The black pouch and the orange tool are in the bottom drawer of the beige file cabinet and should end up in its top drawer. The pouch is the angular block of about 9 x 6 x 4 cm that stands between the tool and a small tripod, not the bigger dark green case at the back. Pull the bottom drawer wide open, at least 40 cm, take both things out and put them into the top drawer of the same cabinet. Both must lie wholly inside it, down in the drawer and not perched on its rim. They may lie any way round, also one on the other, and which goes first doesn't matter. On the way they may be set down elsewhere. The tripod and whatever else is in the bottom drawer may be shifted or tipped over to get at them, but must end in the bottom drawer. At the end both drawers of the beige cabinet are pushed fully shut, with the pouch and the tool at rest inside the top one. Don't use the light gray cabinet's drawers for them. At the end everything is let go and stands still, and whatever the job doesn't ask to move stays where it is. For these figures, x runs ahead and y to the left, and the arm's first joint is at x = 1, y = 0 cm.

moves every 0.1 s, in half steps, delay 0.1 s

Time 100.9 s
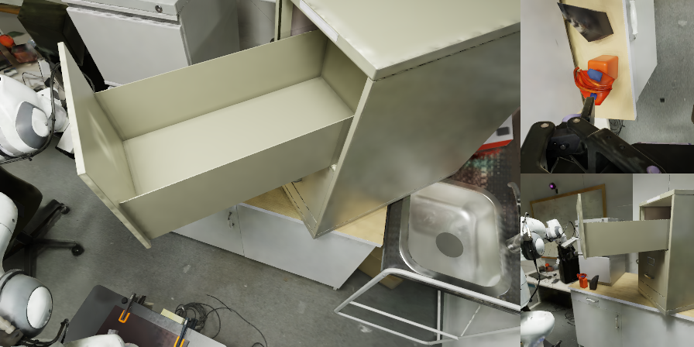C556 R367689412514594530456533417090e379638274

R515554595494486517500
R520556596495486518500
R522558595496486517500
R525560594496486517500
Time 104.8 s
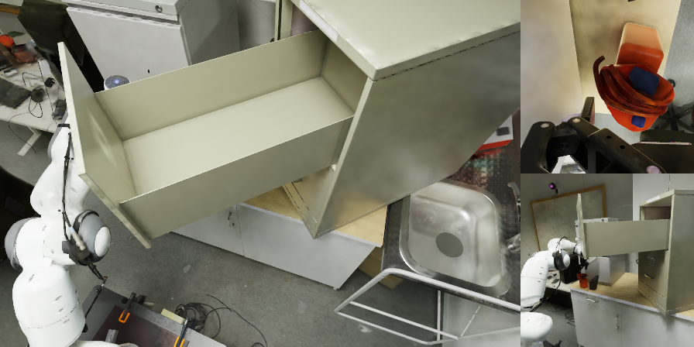C556 R374731449478595521467513406090e384662316

R483580508507504497500
R487560509
R490548508
R493538507
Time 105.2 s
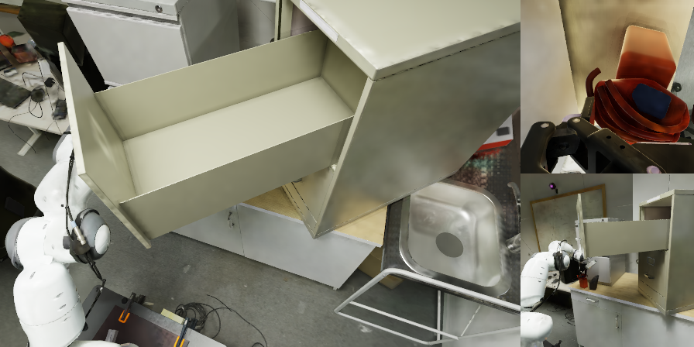C556 R372742451479595522467514407090e383664317

R493532507
R494526506
R492522505
R492520505
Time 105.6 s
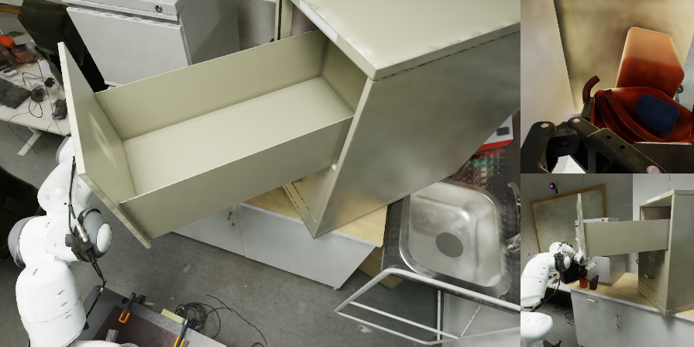C556 R372746452479595522467514407090e382665319

R492520505
R494522506
R494522506
R495516504
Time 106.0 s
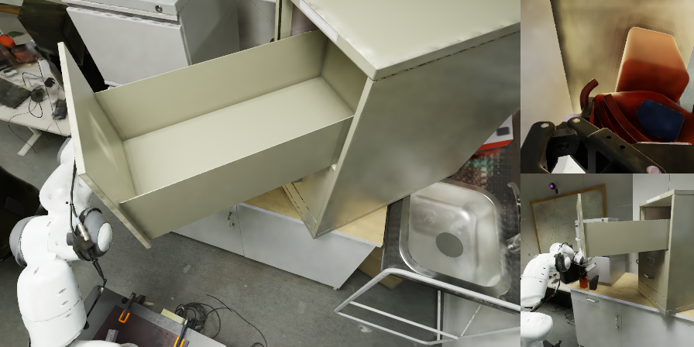C556 R371749452479595522467514407090e382666319

R495510504
R496504502
R496502502
R496502502503502499460
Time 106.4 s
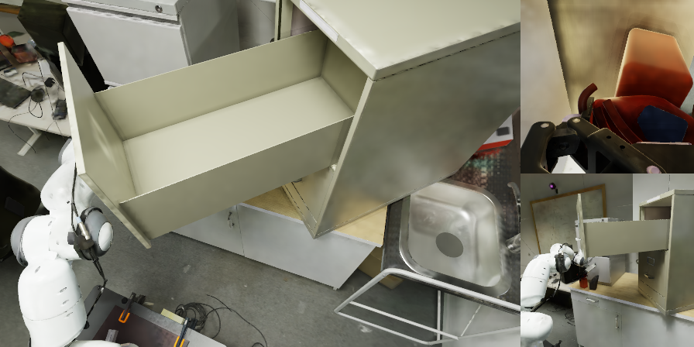C556 R371750453479595522467514407089e382667320

R496502502503502499460
R497502501503502499460
R498502499502502501460
R499502497500502500460
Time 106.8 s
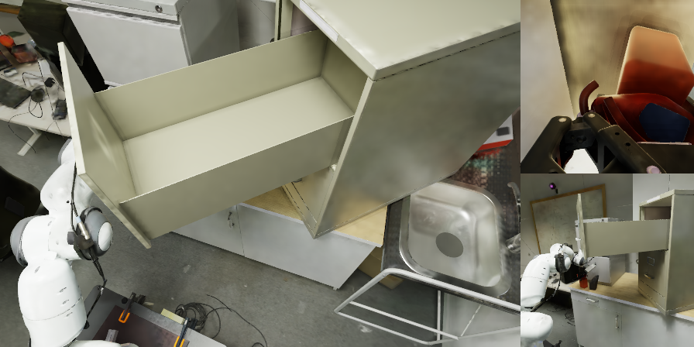C556 R370750453480595523467515407072e382667320

R499502497500502500460
R499502497500502500460
hold
hold
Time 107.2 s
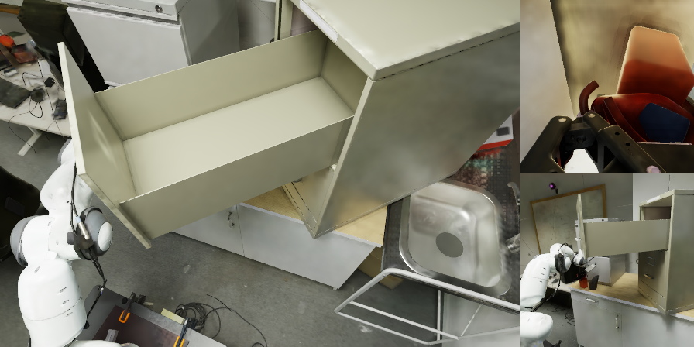C556 R370750453480595523467515407072e382667320

hold
hold
hold
hold
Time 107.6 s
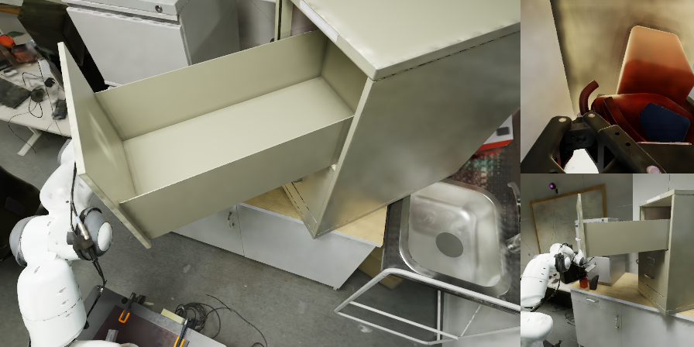C556 R370750453480595524466516407072e382666319

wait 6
R497494493
R495488490500498500490
R489468481500496500490
R485450471500494500490
R478422457500490500490
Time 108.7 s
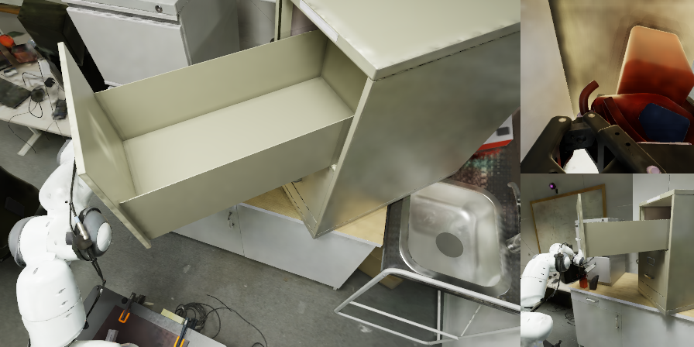C556 R370750452480595523466516407072e381665318

R473392445502486501490
R468358427503484502490
R479370437504484500490
R476360423504482500490
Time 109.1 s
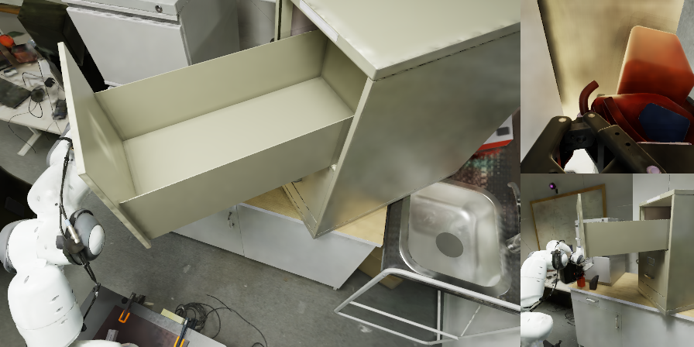C556 R365741446478595523469515406072e381659312

R474360410503480499490
R470354395503478499490
R477378417504482498490
R478376408504482498490
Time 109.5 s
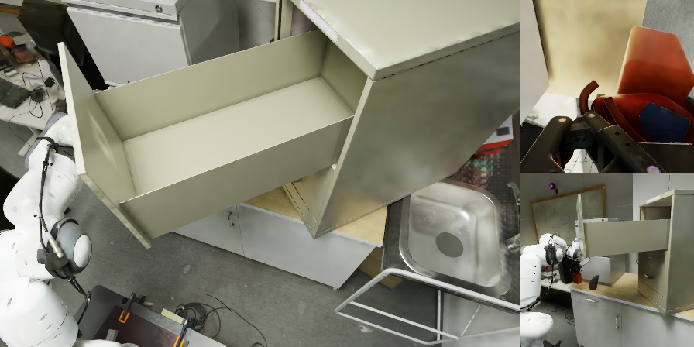C556 R360727435477595522475515404072e380650301

R480372402503482495490
R480364387504482493490
R489386413506484494490
R492380405507484493490
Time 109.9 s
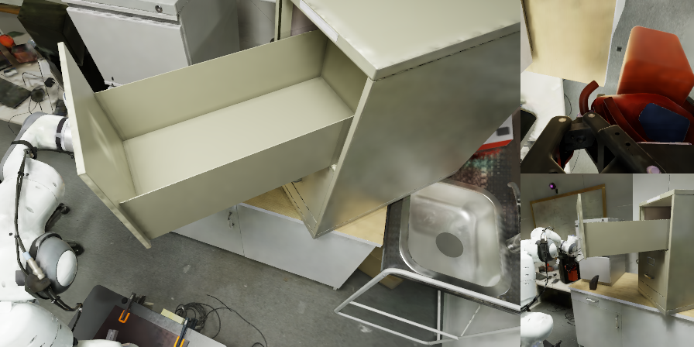C556 R356714422476595520480516403072e380643289

R498380396506486490490
R497370382506486487490
R502390408508488488490
R503386402509488487490
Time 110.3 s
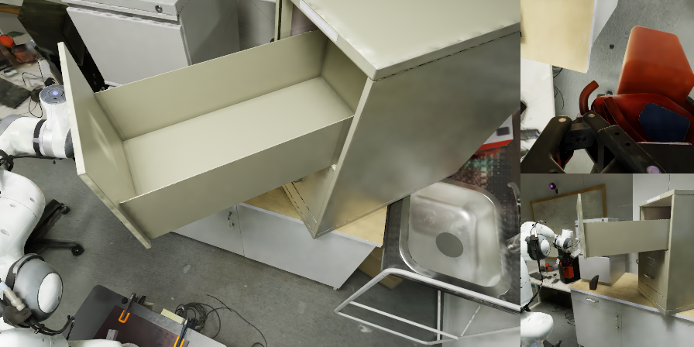C556 R353702408477595520485517403072e380638276

R506382394509490487490
R510404418508492488490
R510422444506494490490
R513444473505498492490
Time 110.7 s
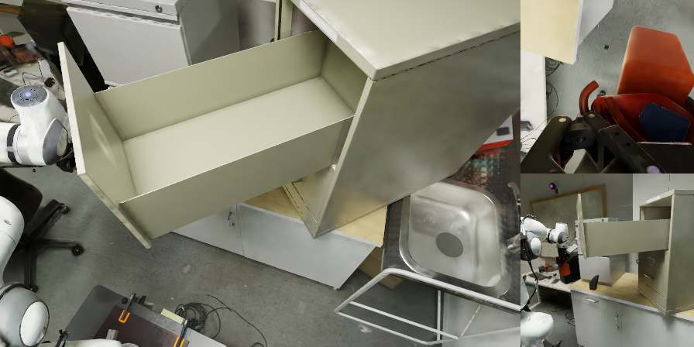C556 R353693396479595521488519402072e380636264

R513458491505498492490
R512462500504498493490
R511460502504498493490
R508458503506498494490
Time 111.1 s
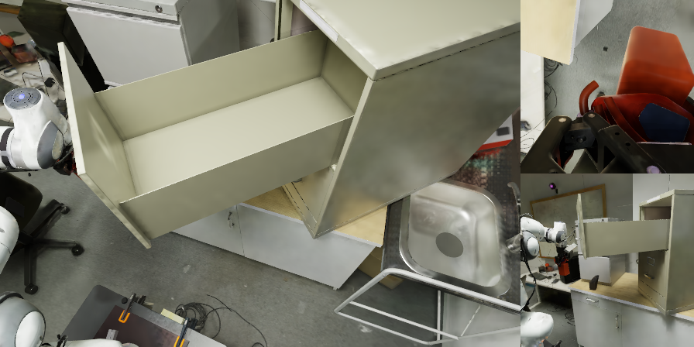C556 R353692395480596522489520403072e380635261

R505464503
R503474502
R503488502
R502500504
